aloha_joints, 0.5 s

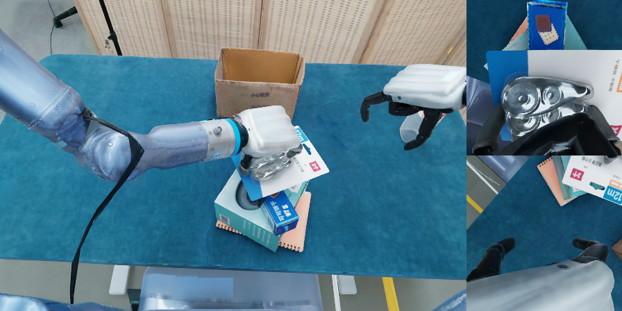R joints 1 -45 82 -99 -21 -38 -67, 356 -257 274, -12 12 -98, 70 72 1, 74, tips 10 83 128, 3 143 142, -8 83 87, -26 81 81, -40 82 67. L joints -93 -61 -11 -127 21 47 63, 318 -48 209, -15 -8 -99, 44 -90 1, 82, tips 19 85 124, 32 154 135, 33 87 88, 41 86 64, 54 83 51. Camera 0 0 697, 56 2 -83, 6 -100 1
[-1.627, -1.069, -0.199, -2.219, 0.373, 0.812, 1.093, 0.80, 0.019, 0.085, 0.124, 0.032, 0.154, 0.135, 0.033, 0.087, 0.088, 0.041, 0.086, 0.064, 0.054, 0.083, 0.051, 0.018, -0.787, 1.425, -1.730, -0.372, -0.669, -1.168, 0.71, 0.010, 0.083, 0.128, 0.003, 0.143, 0.142, -0.008, 0.083, 0.087, -0.026, 0.081, 0.081, -0.040, 0.082, 0.067]

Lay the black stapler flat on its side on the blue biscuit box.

[-1.616, -1.137, -0.181, -2.201, 0.392, 0.855, 1.110, 0.37, 0.019, 0.084, 0.124, 0.032, 0.154, 0.135, 0.033, 0.087, 0.088, 0.041, 0.086, 0.064, 0.054, 0.083, 0.051, 0.018, -0.786, 1.425, -1.730, -0.371, -0.669, -1.168, 0.77, 0.010, 0.083, 0.128, 0.003, 0.143, 0.142, -0.008, 0.083, 0.087, -0.026, 0.081, 0.081, -0.040, 0.082, 0.067]
